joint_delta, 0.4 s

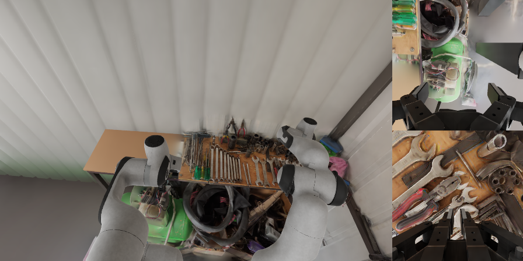R joints -12 41 -10 -85 8 126 -124, 675 -498 118, 1 -1 -100, 82 -58 1, 11. L joints 1 -41 0 -154 -1 113 45, 327 249 304, 0 -1 -100, -100 -1 0, 85. Camera -63 76 1146, 66 5 -75, 8 -100 1

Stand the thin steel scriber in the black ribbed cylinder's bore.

R449657543717480435301501
